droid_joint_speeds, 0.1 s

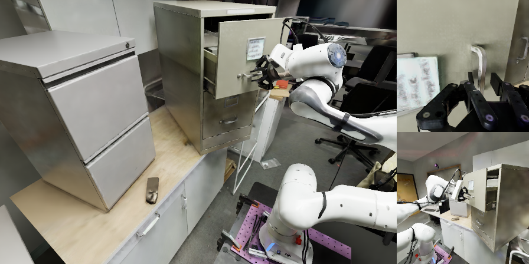R joints 5 -75 -30 -145 -52 134 -65, 310 -289 532, 77 -44 -46, -39 25 -89, 37. Camera 72 529 839, 43 -67 -60, -84 -54 0

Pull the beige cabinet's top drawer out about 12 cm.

[-0.06, 0.05, 0.02, 0.00, 0.06, 0.04, -0.01, 0.58]
